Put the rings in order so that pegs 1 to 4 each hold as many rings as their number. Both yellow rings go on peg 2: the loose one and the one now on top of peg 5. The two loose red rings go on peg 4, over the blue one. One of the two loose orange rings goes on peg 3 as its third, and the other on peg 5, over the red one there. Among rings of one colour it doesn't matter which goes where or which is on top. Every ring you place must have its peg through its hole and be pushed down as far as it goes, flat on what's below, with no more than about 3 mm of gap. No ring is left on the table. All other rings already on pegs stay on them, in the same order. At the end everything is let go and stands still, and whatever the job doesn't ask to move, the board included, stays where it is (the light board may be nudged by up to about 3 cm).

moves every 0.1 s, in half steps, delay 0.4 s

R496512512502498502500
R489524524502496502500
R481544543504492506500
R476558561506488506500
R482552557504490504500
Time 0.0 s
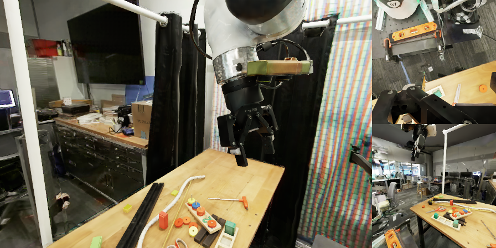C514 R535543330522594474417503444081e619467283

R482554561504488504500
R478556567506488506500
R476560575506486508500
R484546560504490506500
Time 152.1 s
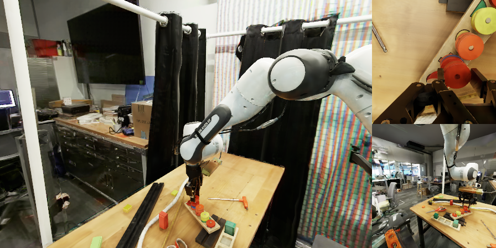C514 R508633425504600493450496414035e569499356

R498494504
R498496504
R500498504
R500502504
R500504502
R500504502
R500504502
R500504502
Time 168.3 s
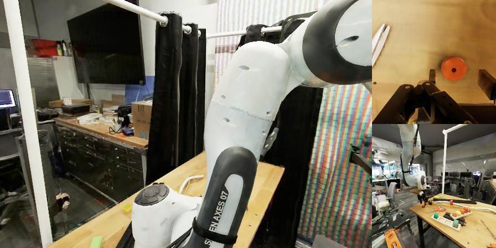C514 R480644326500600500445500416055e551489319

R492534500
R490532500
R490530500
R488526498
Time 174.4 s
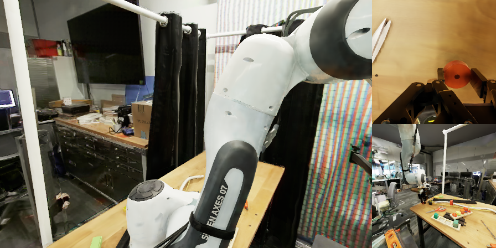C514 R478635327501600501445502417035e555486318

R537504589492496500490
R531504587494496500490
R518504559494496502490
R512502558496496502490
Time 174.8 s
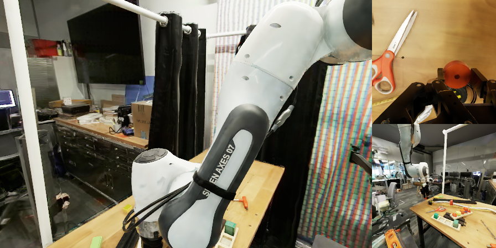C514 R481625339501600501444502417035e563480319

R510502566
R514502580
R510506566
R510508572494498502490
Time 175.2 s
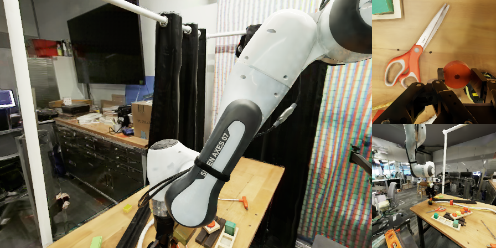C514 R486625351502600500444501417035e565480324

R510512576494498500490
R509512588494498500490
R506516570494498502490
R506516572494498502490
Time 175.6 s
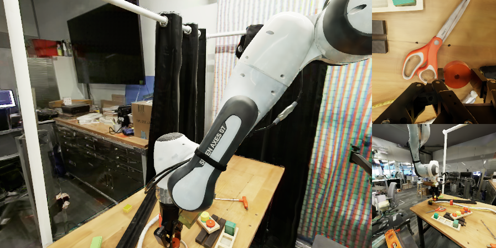C514 R489624361502600500445501417035e567480327

R506518576494496502490
R507516588494496502490
R504516570496496502490
R506518576
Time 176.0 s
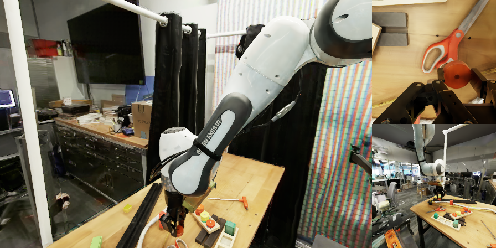C514 R491623372502600499444501417035e568481331

R506518578
R509518590494498502490
R506518572494498502490
R506518578494498502490
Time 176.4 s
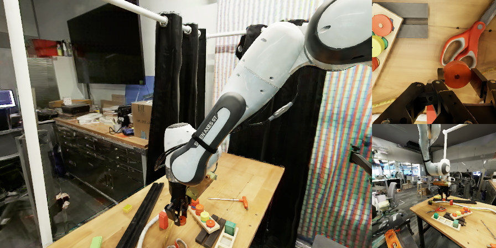C514 R494623383503600499444500417035e568483335

R505518582496498504490
R505518592496496504490
R504520572496496504490
R504520576494496502490
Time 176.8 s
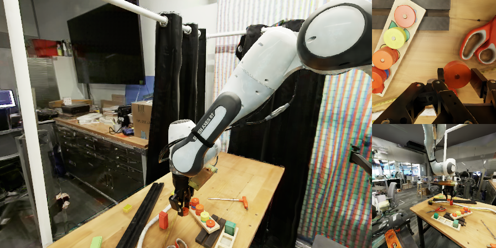C514 R496623394503600498444500417035e568485339

R506520580494498502490
R507520594494498502490
R504520576496498504490
R504522580496496504490
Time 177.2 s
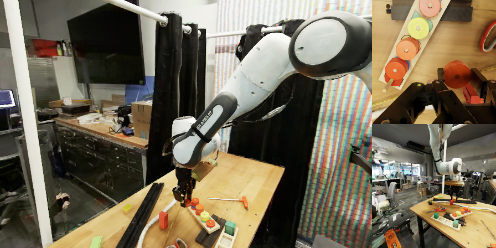C514 R499622405503600498444500417035e569488343

R503524582496496504490
R505522588496496504490
R502522572496498504490
R502530566496498504490
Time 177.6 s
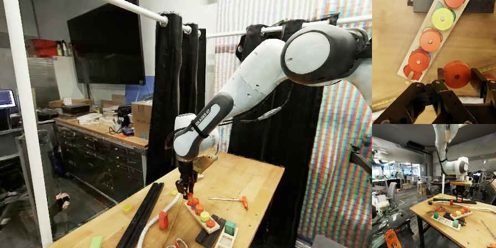C514 R501622416504600497444500417035e569491348

R500534558496496504490
R498538554496496504490
R498538550496496504490
R497532538496498504490
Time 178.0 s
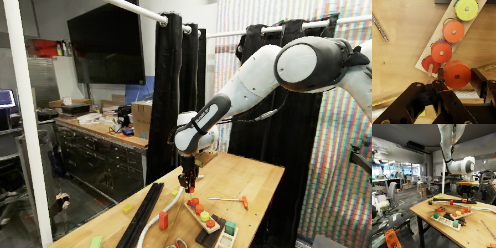C514 R503622426504600497444500417035e569495352

R495536528496498504490
R493536520496498506490
R496540516496496506490
R496540514498496506490
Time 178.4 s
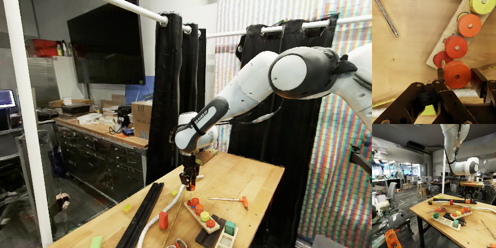C514 R504624432505600496444499417035e568499355

R496540516498496504490
R496538514498498506490
R494536516500498506490
R496530516500498506490
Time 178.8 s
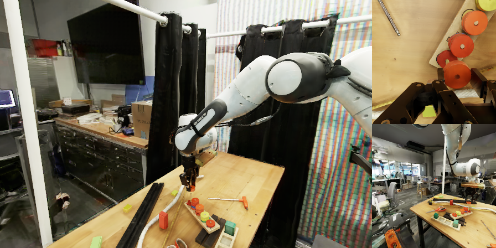C514 R504627432505600495444499417035e568501357

R494526516500498506490
R494524516500498506490
R494522516500498506490
R494522516500496506490
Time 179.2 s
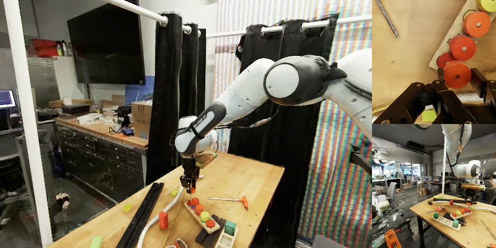C514 R504629432505600494444498417035e568503357

R496520514502498506490
R496516512
R496510506
R496502502
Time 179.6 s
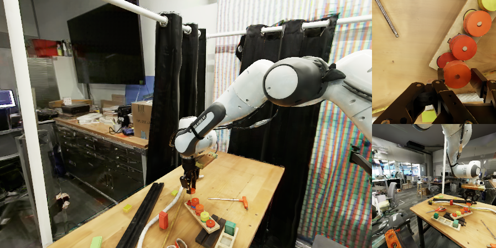C514 R504630433504600494445497417035e567503358

R496496500
R498494500
R500496498
R500496496
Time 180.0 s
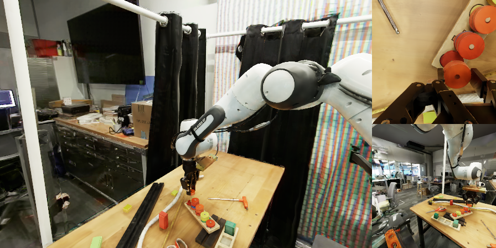C514 R504633434502600495445497417035e567505359

R500498496
R500498496
R500498496
R500498496
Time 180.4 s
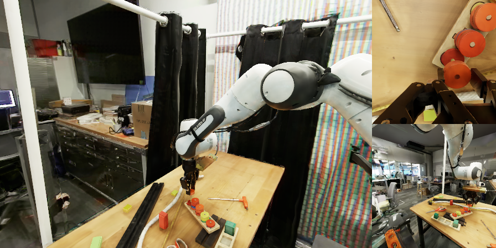C514 R503632435502600495445497416035e567505359

R500498496
R502498496
R502498496
R502498496
R502498496
R502498496
R502498496
R504498496
R504500498
R504500498
R502502500
R502504500
R500504502
R500506502
R498506504
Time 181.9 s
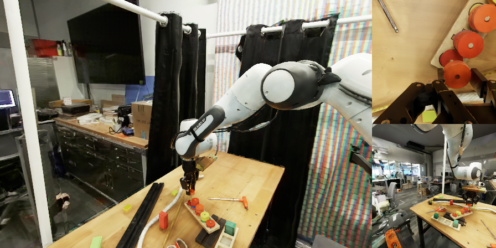C514 R504632434502600495445497416035e567505359

R498506506
R498506506
R496508506
R498510506
R498512506
R498518504
R498522504
R500528504
R500534502
R500536502
R500500500
R500500500
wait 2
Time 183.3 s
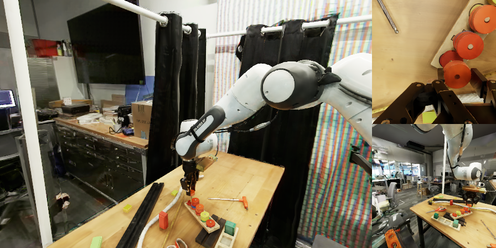C514 R504633434502600495445497416035e567505359

R498496500
R496494502
R496494502
R496496502
R498500500
R498502500
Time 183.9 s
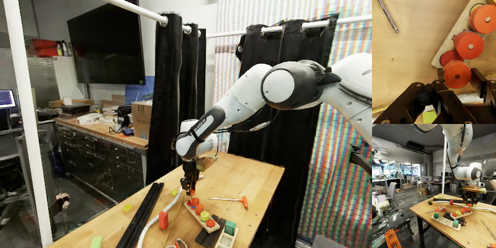C514 R504633434502600495445497416035e567505359

hold
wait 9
R498502502
R496502504
R496502504
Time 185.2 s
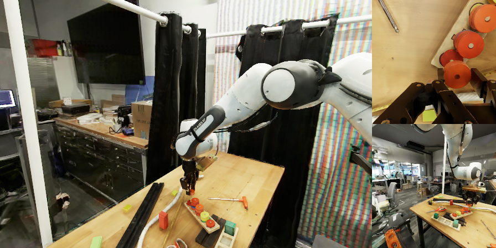C514 R504632434502600495445497416035e567505359

R498504504
R498504502
R500504502
hold
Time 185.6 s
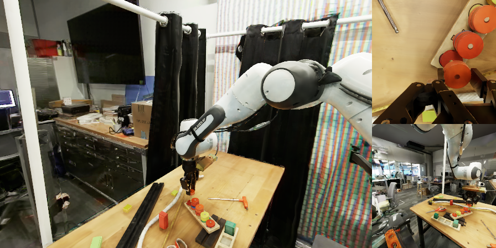C514 R503632434502600495445497416035e567505359

hold
hold
hold
R500500500
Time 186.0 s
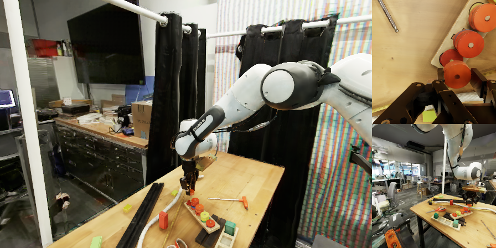C514 R503633434502600495445497417035e567505359

R500502500
R500504500
R500506500
R500506500
R500506502
R498504502
R498504504
R498504504
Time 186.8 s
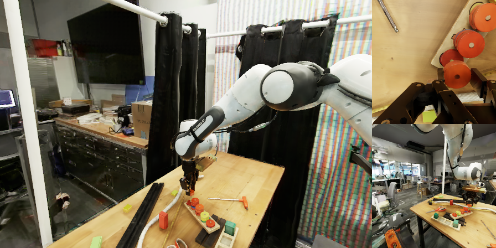C514 R503633434502600495445497417035e567506359

R496504504
R498506504
R498508502
R500512500
R500516500
R500518500
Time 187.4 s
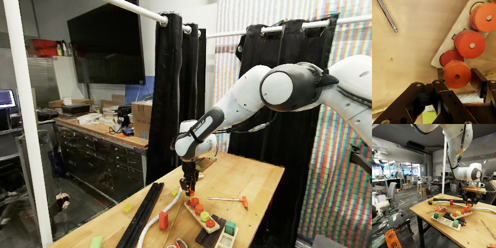C514 R503634434502600495445497417035e567506359

R498520502
R498520504
R498520504
R496522506
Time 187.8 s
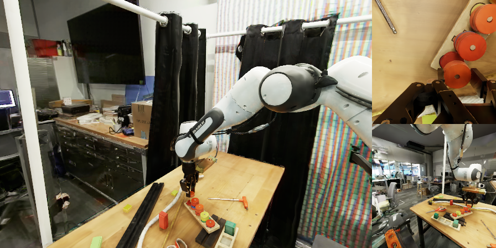C514 R504635434503600494445496417035e566507360

R496520506
R496522508
R496522508
R496520508
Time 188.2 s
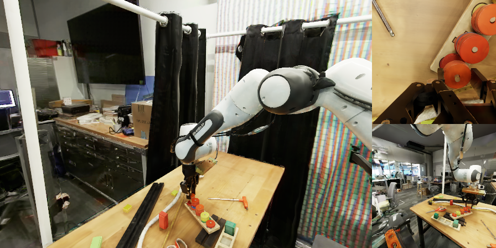C514 R504638433503600493445496417035e566508360

R496520508
R496518508
R496516508
R496514510
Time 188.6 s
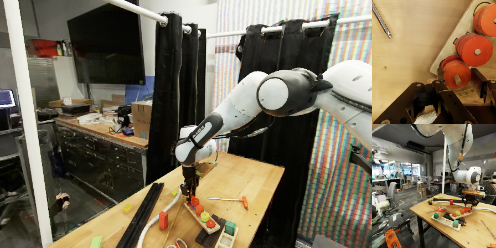C514 R504640433503600493445496417035e566510361

R496512510
R496510508
R496508510
R496506510
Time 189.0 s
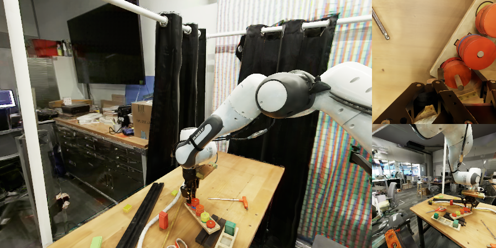C514 R504642433503600492445495417035e565511361

R496506510
R496506510
R496506508
R498506506
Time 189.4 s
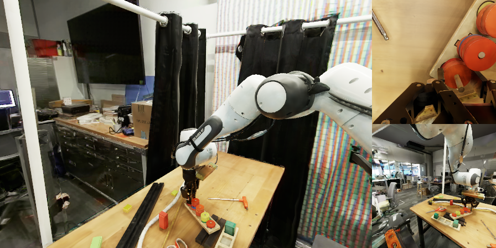C514 R504643433503600492445495417035e565511361

R500504504
R502504502
R504504500
R506504500
R506504498
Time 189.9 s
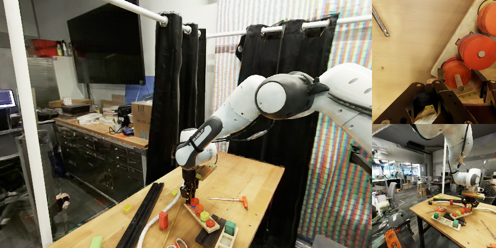C514 R503643434502600494445496417035e565511361

R506504498
R506504498
R506502498
R506498498
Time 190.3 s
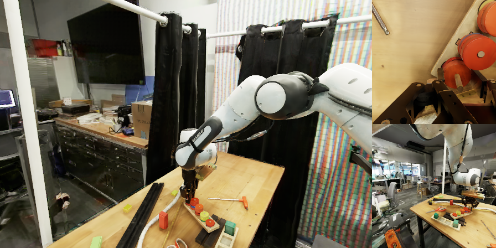C514 R503643434502600495445496417035e565511361

R506498498500498498514
R506498498500498498513
R506498498500498498513
R506498498500498498509
R504494500
R504492500
R502492500
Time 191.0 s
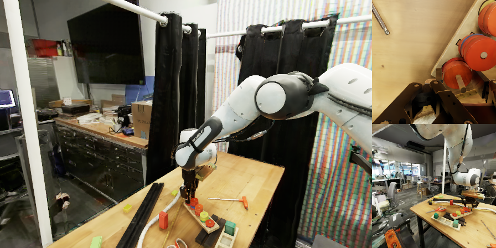C514 R503644434502600495445497416047e565512361

R502492500
R502492498
R502492498
R502492498
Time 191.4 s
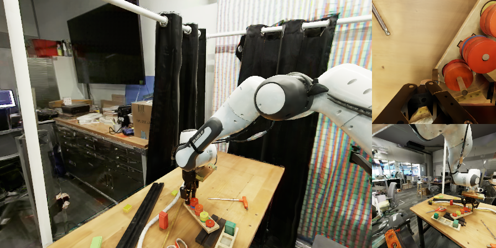C514 R503644434502600495446497416049e565512361

R502494498
R502496498
R504498496
R504500496
R504500496
R504500496
R504500496
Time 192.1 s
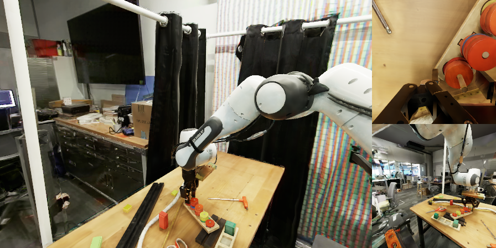C514 R503643434502600495446497416049e565511361

R502500496
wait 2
R500480500
R500462504
R502430504
R504406504
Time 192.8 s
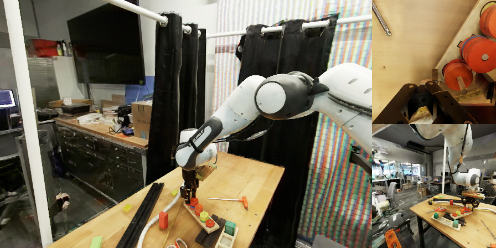C514 R504643434503600495446497416049e565511361

R518390485
R531382463
R542392445
R546406435
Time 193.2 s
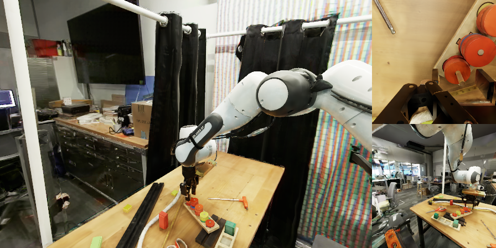C514 R503636435503600495446498416049e566507359

R540428439
R532446445496502506500
R519468463496502506500
R507486476496502506500
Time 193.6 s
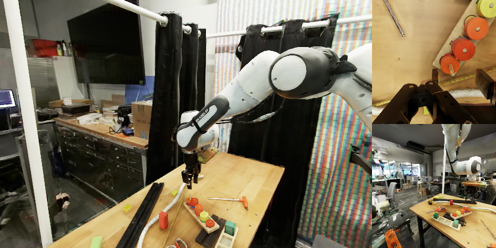C514 R508619431504600496446499416049e570496353

R498496488496502506500
R490502494498502506500
R488504498498502508500
R486502500498502508500
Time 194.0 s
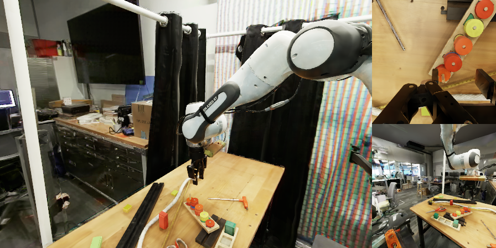C514 R513612425505600496446499416049e574487347

R488500502498500506500
R492500504
R492500506
R494502506
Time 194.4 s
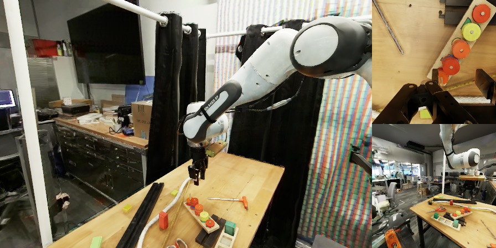C514 R513612424504600495445498416049e575487347

R494502506
R496502506
R496502504
R498502504
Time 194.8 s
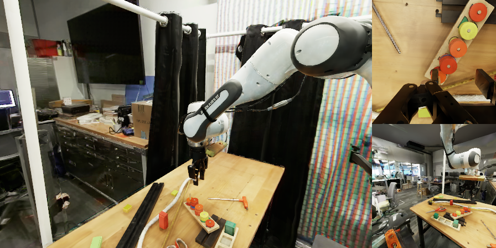C514 R512612423503600494445496416049e576487347

R498502504
R498502504
R498504502
R498504502
R498504502
R498504502
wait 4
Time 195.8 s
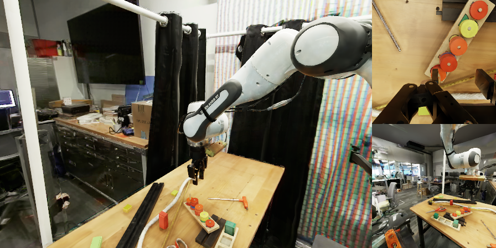C514 R512612424502600494446497416049e576487347

hold
hold
hold
hold
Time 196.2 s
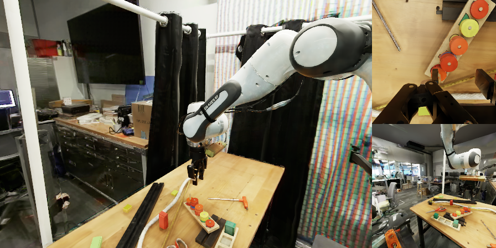C514 R512612424502600494446497416049e575487348

hold
hold
hold
hold
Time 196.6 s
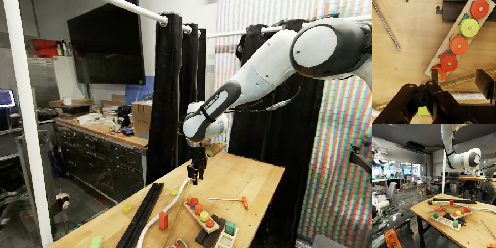C514 R512612424502600494446497416049e575487348

hold
hold
hold
hold
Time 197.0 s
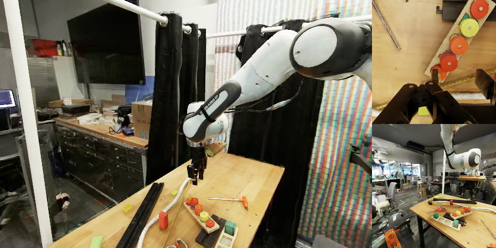C514 R512612424502600494446497416049e575487348

done
